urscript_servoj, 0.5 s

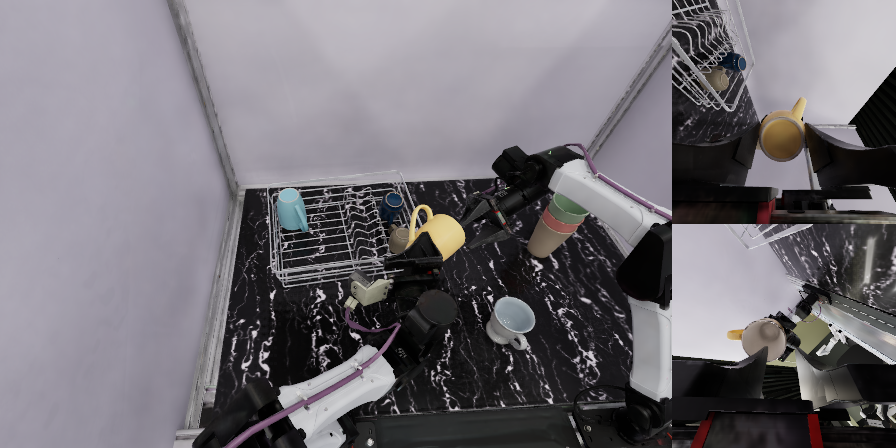R joints 20 127 120 -80 -64 50, 330 -5 250, -28 86 -43, -58 -51 -63, 45. L joints -57 60 28 27 -59 -93, 281 110 270, 100 5 -3, 3 -2 100, 72. Camera -115 290 836, 64 -3 -77, -5 -100 0
servoj([0.3565, 2.2176, 2.0979, -1.3914, -1.1212, 0.8719]) # right
rq_move(124) # right
servoj([-0.9916, 1.0424, 0.4912, 0.4728, -1.0326, -1.6162]) # left
rq_move(45) # left

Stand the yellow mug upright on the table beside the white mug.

servoj([0.3558, 2.2422, 2.1222, -1.4162, -1.1152, 0.8619]) # right
rq_move(122) # right
servoj([-0.9916, 1.0424, 0.4905, 0.4968, -1.0326, -1.6174]) # left
rq_move(165) # left
